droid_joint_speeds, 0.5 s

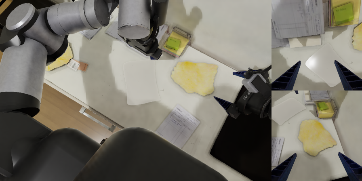R joints -41 -54 9 -98 -92 83 -141, 432 -149 92, 18 70 -69, 98 -16 10, 103. L joints -67 51 -35 -106 73 108 33, 398 156 84, 17 -3 -98, -7 -100 2, 85. Camera 139 25 699, 20 12 -97, 51 -86 0

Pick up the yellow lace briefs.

[-0.28, 0.12, 0.22, 0.25, 0.02, 0.18, -0.16, 0.00, -0.25, -0.08, -0.33, 0.29, 0.20, -0.10, -0.08, 0.23]
